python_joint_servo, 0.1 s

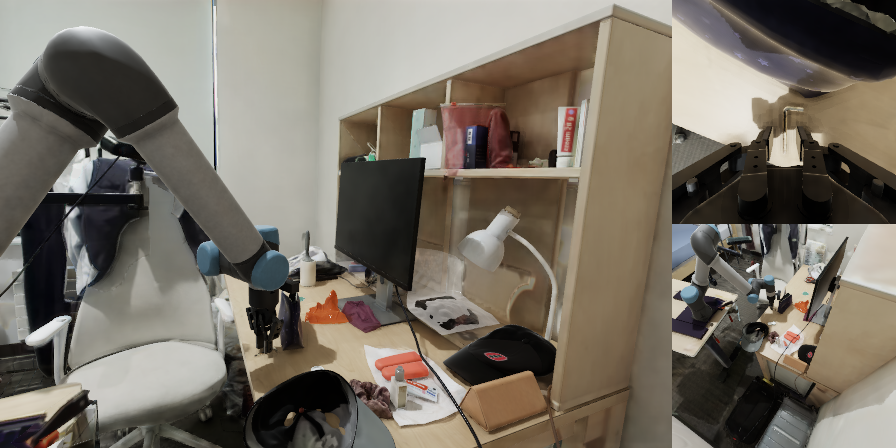R joints -166 -58 111 -143 -90 1, 513 271 26, 1 0 -100, 24 -97 0, 26. Camera 223 -483 451, 55 83 -14, 84 -55 3
arm.servo_j([-2.889, -1.008, 1.932, -2.498, -1.570, 0.011])
arm.gripper.move(0.026)

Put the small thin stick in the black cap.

arm.servo_j([-2.889, -0.997, 1.933, -2.509, -1.570, 0.011])
